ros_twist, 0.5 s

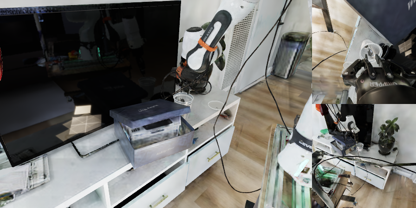R 538 -253 189, 9 -17 -98, 99 11 7, 34. Camera 179 699 707, 42 -75 -52, -86 -51 3

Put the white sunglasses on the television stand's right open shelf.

twist: {linear: {x: 0.008, y: -0.013, z: -0.025}, angular: {x: 0.00, y: -0.03, z: -0.09}}
gripper: {position: 0.035}
